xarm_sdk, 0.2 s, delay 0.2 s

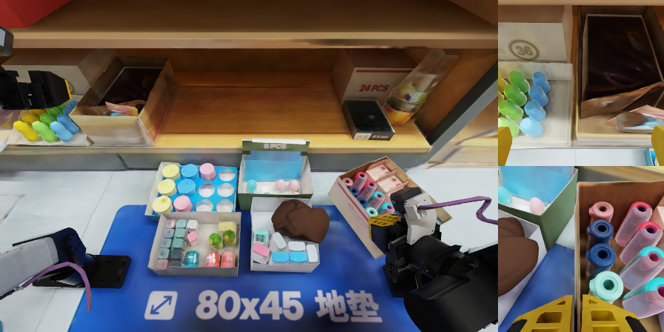R 82 -238 149, 76 33 -56, 41 -91 3, 2. L 274 450 314, 84 2 -54, 3 -100 1, 93. Camera -99 13 559, 61 2 -79, 3 -100 0
right.set_servo_cartesian([81.5, -237.5, 148.7, 176.5, -56.2, 27.4])
right.set_gripper_position(19)
left.set_servo_cartesian([274.1, 449.9, 314.2, 179.2, -57.1, 2.4])
left.set_gripper_position(850)

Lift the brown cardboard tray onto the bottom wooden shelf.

right.set_servo_cartesian([97.8, -236.3, 237.8, 165.9, -55.6, 40.6])
right.set_gripper_position(0)
left.set_servo_cartesian([274.1, 449.8, 314.4, 179.2, -57.1, 2.4])
